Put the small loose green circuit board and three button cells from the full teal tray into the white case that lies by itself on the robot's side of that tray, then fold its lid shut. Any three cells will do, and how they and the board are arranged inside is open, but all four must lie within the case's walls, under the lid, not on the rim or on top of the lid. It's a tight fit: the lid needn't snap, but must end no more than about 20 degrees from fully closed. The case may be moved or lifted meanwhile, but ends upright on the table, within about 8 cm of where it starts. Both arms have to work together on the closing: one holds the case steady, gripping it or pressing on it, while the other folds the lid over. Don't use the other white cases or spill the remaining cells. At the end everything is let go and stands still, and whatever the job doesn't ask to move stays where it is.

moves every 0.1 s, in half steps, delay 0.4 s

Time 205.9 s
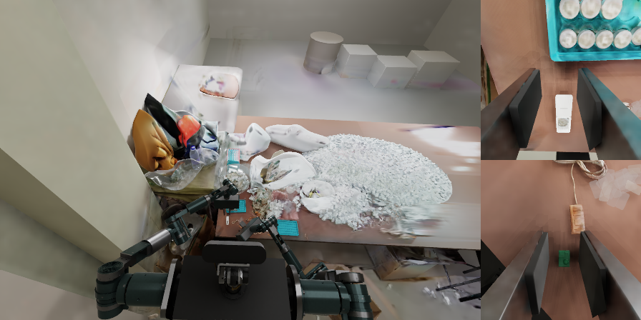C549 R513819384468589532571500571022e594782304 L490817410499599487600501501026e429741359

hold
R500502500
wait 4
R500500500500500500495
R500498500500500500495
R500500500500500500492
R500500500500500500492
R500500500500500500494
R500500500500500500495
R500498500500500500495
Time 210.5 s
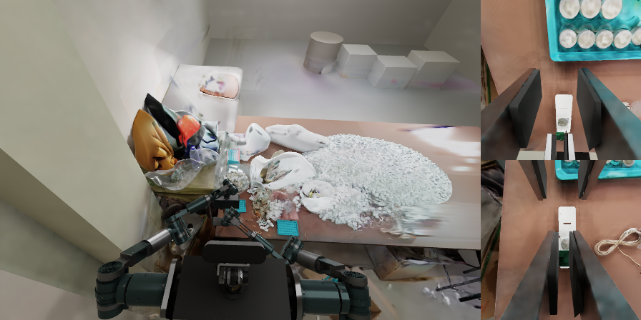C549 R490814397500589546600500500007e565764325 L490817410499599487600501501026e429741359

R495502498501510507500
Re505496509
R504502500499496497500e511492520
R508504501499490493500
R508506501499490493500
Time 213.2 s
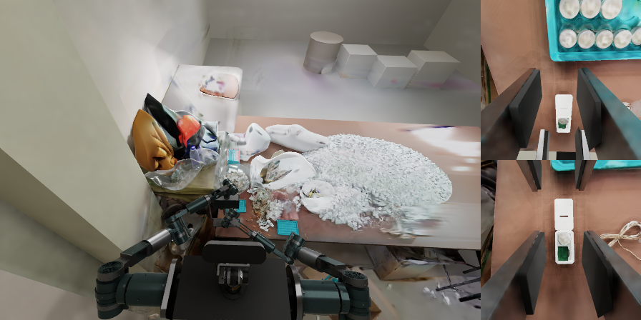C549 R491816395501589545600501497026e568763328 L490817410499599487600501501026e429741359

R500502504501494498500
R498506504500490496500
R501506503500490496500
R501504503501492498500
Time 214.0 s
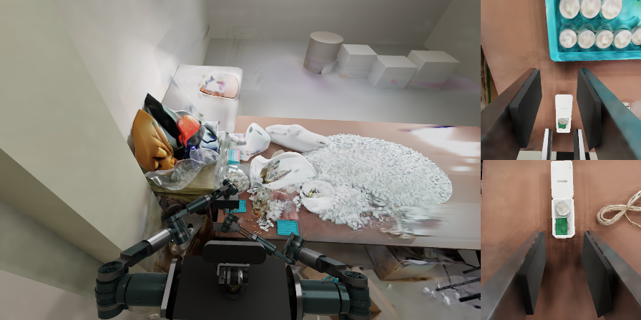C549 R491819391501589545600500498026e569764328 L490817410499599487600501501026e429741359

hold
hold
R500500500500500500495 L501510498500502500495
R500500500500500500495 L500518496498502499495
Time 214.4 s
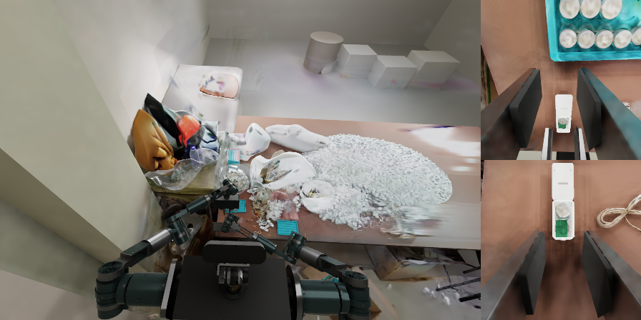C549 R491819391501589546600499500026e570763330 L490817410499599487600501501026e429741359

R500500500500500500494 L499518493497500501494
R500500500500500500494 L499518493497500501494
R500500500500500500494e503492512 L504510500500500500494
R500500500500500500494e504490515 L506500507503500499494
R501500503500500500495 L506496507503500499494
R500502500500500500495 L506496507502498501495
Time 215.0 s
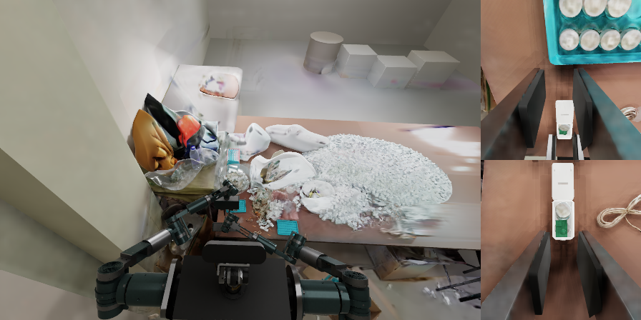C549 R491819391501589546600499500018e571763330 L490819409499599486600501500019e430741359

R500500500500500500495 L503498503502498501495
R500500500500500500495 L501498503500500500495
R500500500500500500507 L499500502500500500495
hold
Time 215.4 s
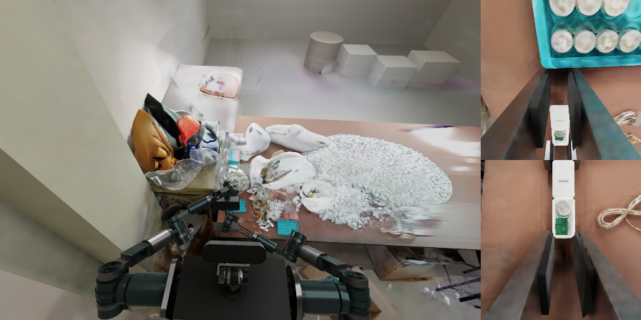C549 R491819391501589546600500500014e571762331 L491820410500599486600500500011e431741359

hold
hold
hold
L501502494
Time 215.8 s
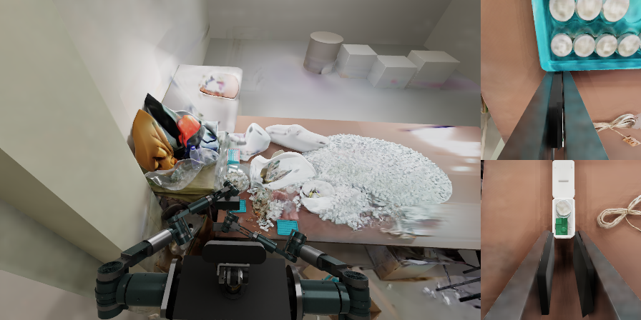C549 R491819391501589546600499500014e571762331 L491820410499599487600501500000e431741359

L500504485
L498504484
L499504487
L500498491
L497490497
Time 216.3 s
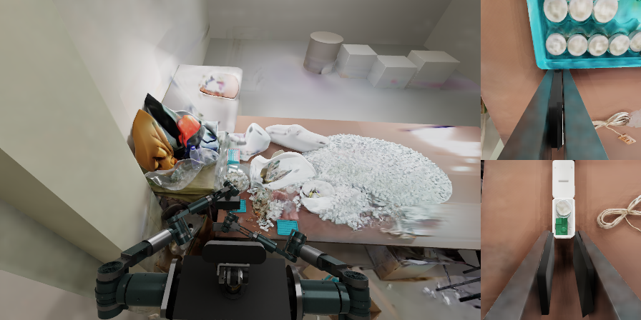C549 R491819391501589546600499500014e571762331 L492820410500599488600500500000e431741359

L499488497
L499488497
L498488495
L499488493
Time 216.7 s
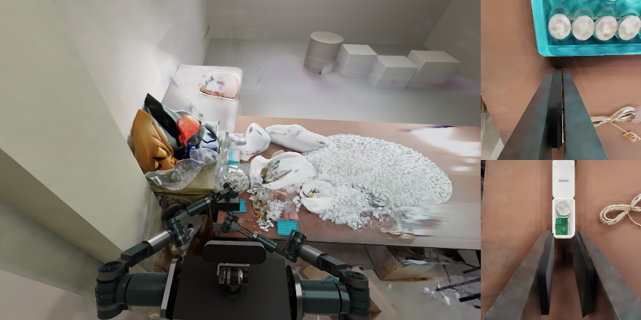C549 R490819391500589545600500500014e571762331 L491819408500599488600500500000e429744358

L499490488
L499492487
L498496484
L498498479
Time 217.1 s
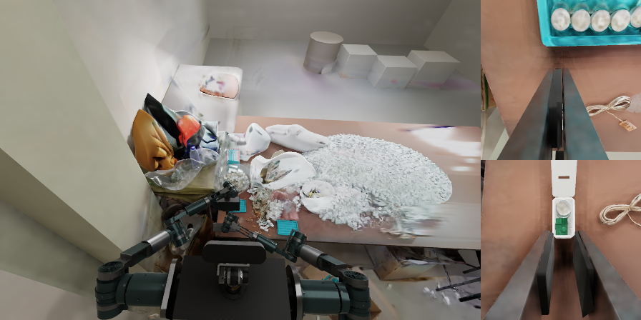C549 R491819391500589545600500500014e571762331 L491817407500599488600500500000e428744358

L500502480
L501506483
L499508487
L499512488
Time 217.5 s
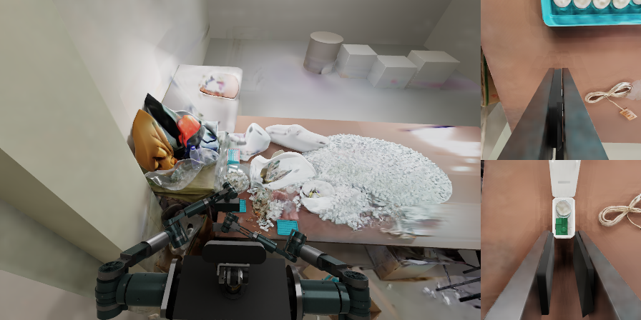C549 R491819391500589545600499500014e571762331 L491815404500599488600500500000e426746357

L499510493
L499510497
L500506500
hold
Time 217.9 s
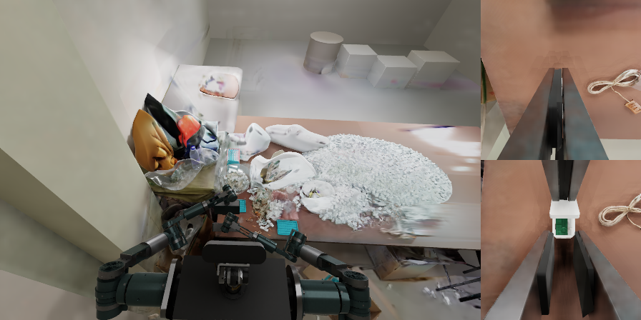C549 R491819391500589545600499500014e571762331 L491816400500599487600500500000e424749356

hold
hold
R500500500500500500518 L500502500
R500500500500500500518 L500504500
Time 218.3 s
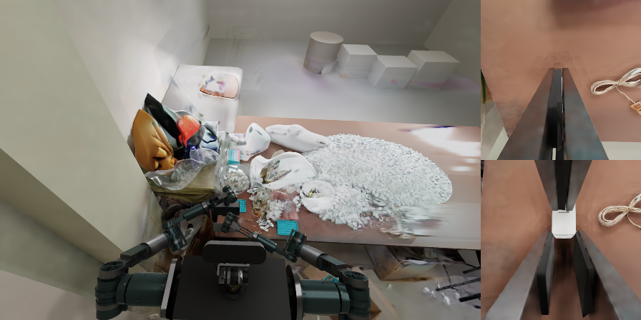C549 R491819391500589545600499500014e571762331 L491817400500599487600500500000e424750356

R500500500500500500505
hold
R498492490 L501488498
R497484481 L501476498
R497472468 L500458509500500500532
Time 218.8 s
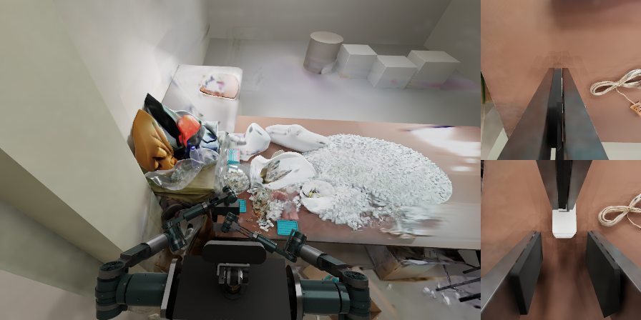C549 R491819391500589545600499500031e571762331 L491818400500599488600500500000e424750356

R499462458e506498507 L500444515500500500532
R499466462e505494509 L499448522500500500515
R498472471 L501458522
R498482479 L502470516
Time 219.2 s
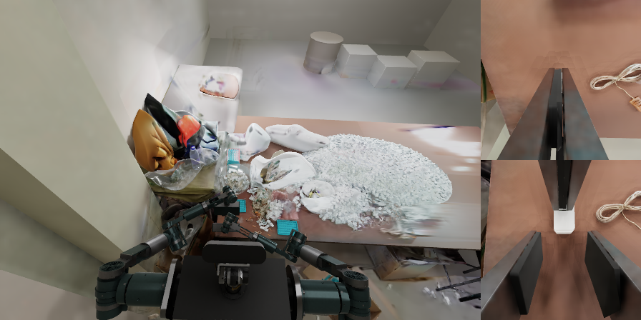C549 R490817389500589546600500500031e572762332 L490815399499599487600501500009e424749356

R499488488 L501482512
R501494494 L499490506
L499496502
hold
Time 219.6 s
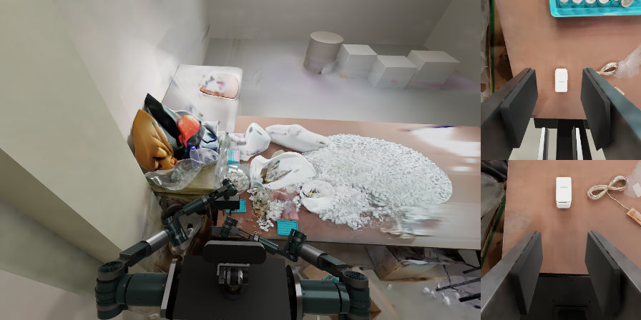C549 R490810381500589546600500500031e572762332 L490805403499599487600501500033e425744359

hold
hold
hold
hold
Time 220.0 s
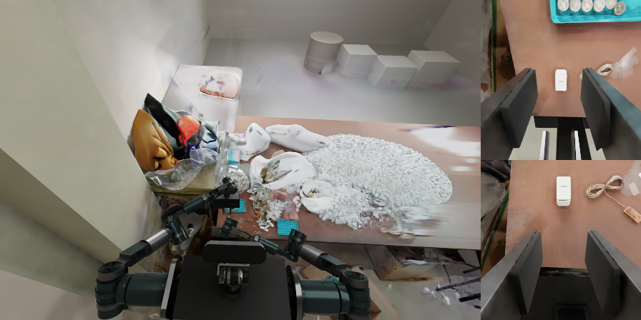C549 R490809380500589546600500500031e572762332 L490804404499599487600501500033e426742360

hold
hold
hold
hold
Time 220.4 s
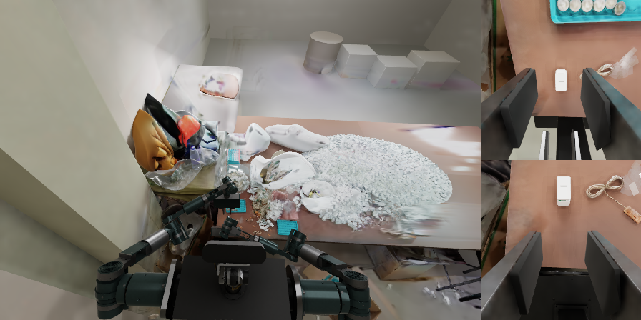C549 R490809380500589546600500500031e572762332 L490804404499599487600501500033e426742360

hold
hold
hold
hold
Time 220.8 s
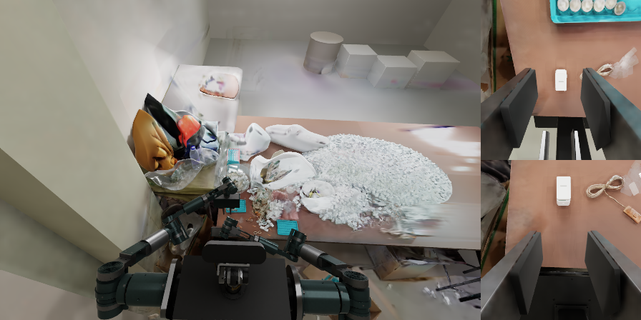C549 R490809380500589546600500500031e572762332 L490804404499599487600501500033e426742360

done
